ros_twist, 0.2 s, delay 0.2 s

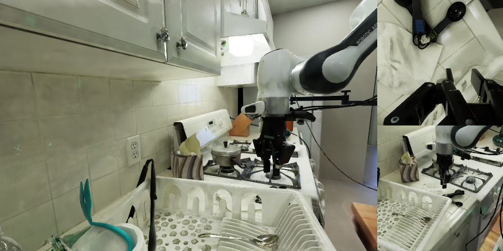R 393 -48 145, -2 7 -100, -75 66 6, 32. Camera 366 525 373, 46 -87 -16, -89 -46 -4

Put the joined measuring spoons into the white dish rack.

twist: {linear: {x: 0.006, y: -0.119, z: -0.063}, angular: {x: 0.02, y: -0.01, z: -0.02}}
gripper: {position: 0.053}
